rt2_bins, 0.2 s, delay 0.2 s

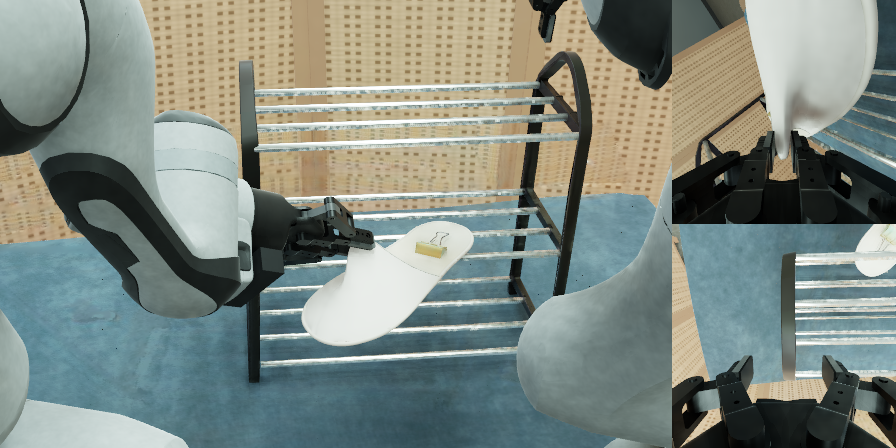R 486 -377 466, 18 -2 -98, 14 99 1, 62. L 359 -69 275, 21 -88 -42, 48 47 -74, 15. Camera -424 119 779, 84 -18 -51, -21 -98 0

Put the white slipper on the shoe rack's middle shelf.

0 128 128 128 128 128 128 71 146 123 127 128 128 147 255
